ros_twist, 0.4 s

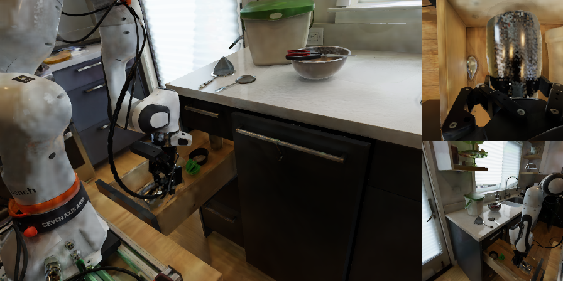R 320 111 -258, -30 -1 -95, 0 100 -1, 80. Camera -87 -564 360, 61 61 -51, 65 -75 -13

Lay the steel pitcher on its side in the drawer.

twist: {linear: {x: 0.001, y: 0.000, z: -0.024}, angular: {x: 0.00, y: 0.00, z: 0.00}}
gripper: {position: 0.041}
